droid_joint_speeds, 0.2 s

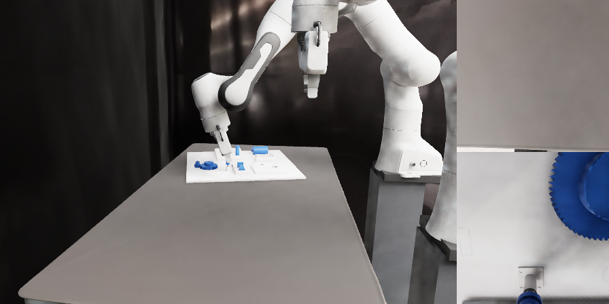R joints 7 38 -1 -107 -2 127 40, 565 -184 50, -30 -7 -95, 24 -97 0, 12. L joints 1 -38 0 -159 -1 121 45, 331 255 315, 1 -2 -100, 3 -100 2, 78. Camera 381 1052 374, 14 -96 -23, -99 -15 0

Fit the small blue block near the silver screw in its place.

[0.01, 0.02, -0.01, 0.00, 0.01, 0.01, 0.00, 0.91, 0.00, 0.00, 0.00, 0.00, 0.00, 0.00, 0.00, 0.00]
